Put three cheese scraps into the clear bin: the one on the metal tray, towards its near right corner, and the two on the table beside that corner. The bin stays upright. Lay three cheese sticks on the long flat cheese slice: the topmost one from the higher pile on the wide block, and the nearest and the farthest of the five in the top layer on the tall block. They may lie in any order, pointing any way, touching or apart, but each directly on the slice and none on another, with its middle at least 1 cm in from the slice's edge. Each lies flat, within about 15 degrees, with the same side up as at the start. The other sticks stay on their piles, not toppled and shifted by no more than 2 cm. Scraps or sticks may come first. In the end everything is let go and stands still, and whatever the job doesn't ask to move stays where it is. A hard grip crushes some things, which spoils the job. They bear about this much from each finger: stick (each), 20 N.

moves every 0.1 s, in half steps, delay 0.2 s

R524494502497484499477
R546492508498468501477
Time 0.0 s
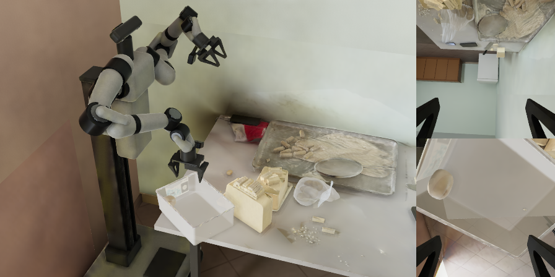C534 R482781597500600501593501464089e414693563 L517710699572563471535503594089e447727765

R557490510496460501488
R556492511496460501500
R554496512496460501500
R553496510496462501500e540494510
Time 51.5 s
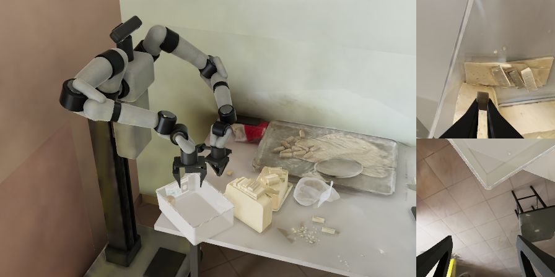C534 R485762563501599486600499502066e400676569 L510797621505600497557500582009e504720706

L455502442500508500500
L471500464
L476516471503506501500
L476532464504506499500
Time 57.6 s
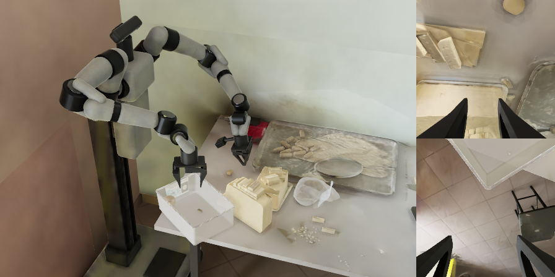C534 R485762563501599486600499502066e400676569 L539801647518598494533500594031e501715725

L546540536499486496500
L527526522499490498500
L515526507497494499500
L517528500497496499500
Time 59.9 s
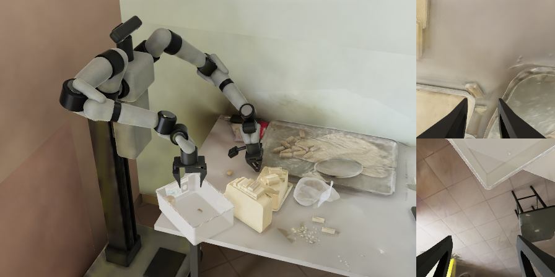C534 R485762563501599486600499502066e400676569 L554817658523597496519500598031e500724722

L506500498495500498469
L511500496492500497469
L513500499491498499484
L513500501491498499500
L513502501490498497500
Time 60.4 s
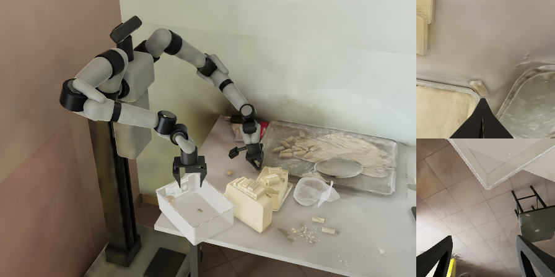C534 R485762563501599486600499502066e400676569 L555817656524597492520503598000e500724722

L511504502491500499500
L513504506491498499500
L515502505491498499500
L511502502491500499500
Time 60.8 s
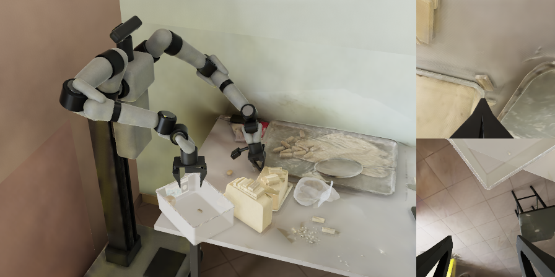C534 R485762563501599486600499502066e400676569 L558817655525595484519511597000e500725722

L514502503493500498500
L513502501491500499500
L511502502491498499500
L508502499491500499500
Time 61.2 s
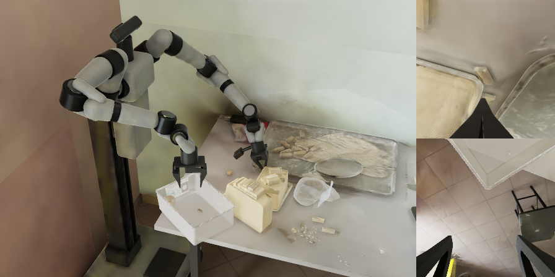C534 R485762563501599486600499502066e400676569 L561817655526594477519518597000e500726723

L509502496489500500500
L513502499491498499500
L509502496491500499500
L508502493489502500500
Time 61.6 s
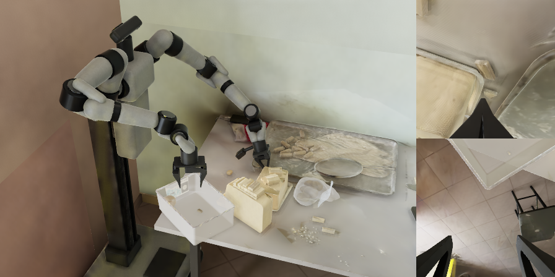C534 R485762563501599486600499502066e400676569 L563817654527592471519524595000e499727723

L511502496490500497500
L512502498490498497500
L509502496489500500500
L512502498491500499500
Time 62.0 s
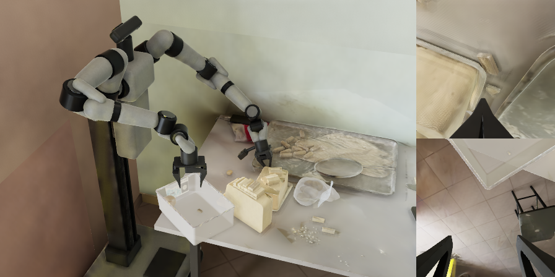C534 R485762563501599486600499502066e400676569 L566817654528589464519531593000e499728722

L507504497
L500508496496500500500
L500512496
L500514500
